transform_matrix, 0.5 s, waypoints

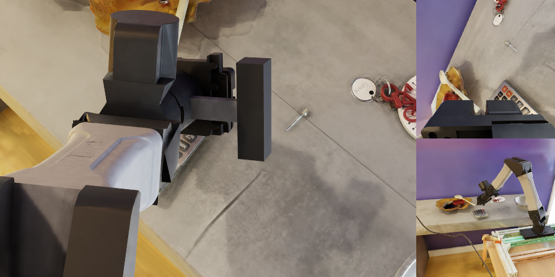R 425 279 74, 72 15 -68, -54 -49 -68, 0. Camera 157 -3 763, 31 26 -91, 64 -77 0
matrix: 0.439 -0.542 0.717 0.425 -0.856 -0.494 0.151 0.279 0.272 -0.680 -0.681 0.074; gripper: 0.000

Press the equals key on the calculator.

matrix: 0.459 -0.589 0.665 0.385 -0.841 -0.529 0.112 0.251 0.286 -0.611 -0.739 0.145; gripper: 0.074
